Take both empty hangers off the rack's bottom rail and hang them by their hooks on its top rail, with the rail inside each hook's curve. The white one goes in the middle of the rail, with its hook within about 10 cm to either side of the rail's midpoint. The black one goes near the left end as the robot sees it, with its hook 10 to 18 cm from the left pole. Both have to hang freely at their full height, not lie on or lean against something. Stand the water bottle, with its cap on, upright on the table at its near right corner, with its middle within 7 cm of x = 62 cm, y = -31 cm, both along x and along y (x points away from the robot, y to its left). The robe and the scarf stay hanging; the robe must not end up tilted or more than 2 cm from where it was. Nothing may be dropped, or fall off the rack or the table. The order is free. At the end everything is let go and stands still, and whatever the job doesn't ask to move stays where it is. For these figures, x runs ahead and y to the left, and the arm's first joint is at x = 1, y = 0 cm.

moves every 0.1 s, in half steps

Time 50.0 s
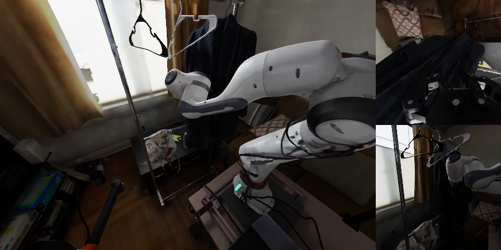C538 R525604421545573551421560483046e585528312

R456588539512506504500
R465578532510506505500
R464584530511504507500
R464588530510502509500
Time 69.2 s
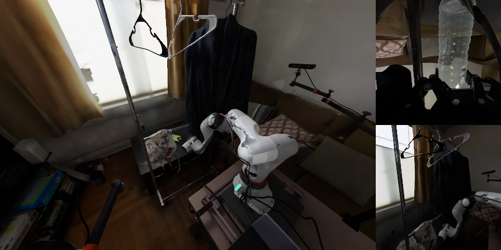C538 R554732508567510574426501567060e561626415

R499506498
R501506497
R501506497
R501506497
R501506497
R501506497
R501506497
R501506497
R501506497501500502523
R501506497501500502523
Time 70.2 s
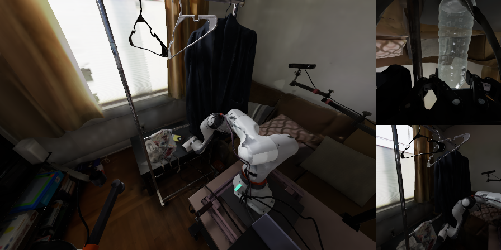C538 R553732508567511574426501567063e561627415

R501506497501500502523
R504498499502500499517
R505486502504502499507
R505480507
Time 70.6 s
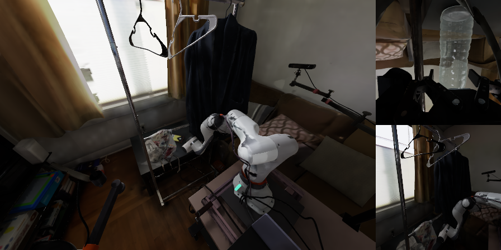C538 R553735507566513574425501567083e561628415

R502480506
R503484501
R502486499
R501488497
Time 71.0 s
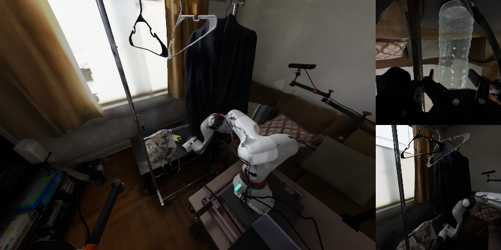C538 R554734508567512573426501567083e561627415

R499490496
R497492497
R483492483
R470492468
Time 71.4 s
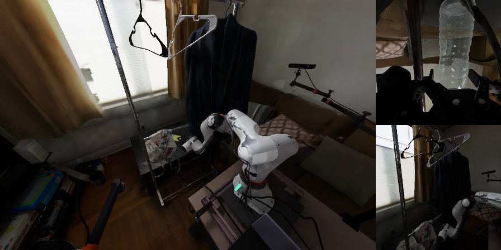C538 R553733507567511573426500568083e561627415

R453492451500496500500
R441490440
R426488441500488500500
R417484447500482500500
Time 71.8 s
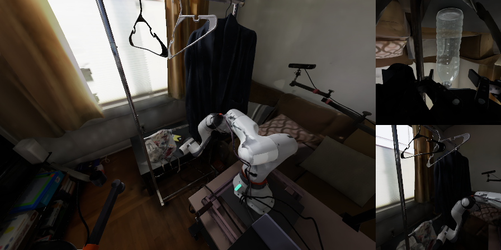C538 R544732500564511576424500565083e557625414

R431484461498482501500e464466494
R429482472497476499489e468460494
R426478482499470498489
R437482489499472498491
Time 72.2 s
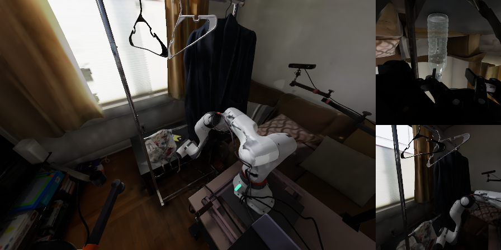C538 R533729495557511582418500557071e553621413

R428484483496466499495
R422488477492462501495
R426492475490464501495
R425496463485464501495
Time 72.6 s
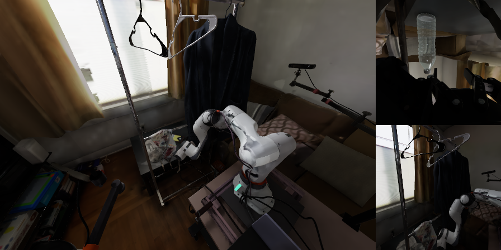C538 R523727490545512588411501545066e551616413

R426496452481464500495
R429498449481466500500e508448510
R430498440477468500500e515446512
R432500433475470500500
